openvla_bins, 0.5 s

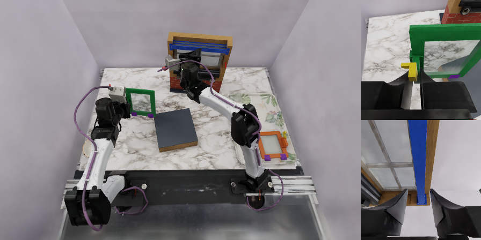R 83 -314 898, 11 -86 49, 1 -49 -87, 46. L -251 -72 887, 14 -64 76, 99 12 -9, 12. Camera 949, 0 -50 -87

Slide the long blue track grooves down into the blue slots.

128 126 129 128 128 128 138 128 128 128 128 128 128 0
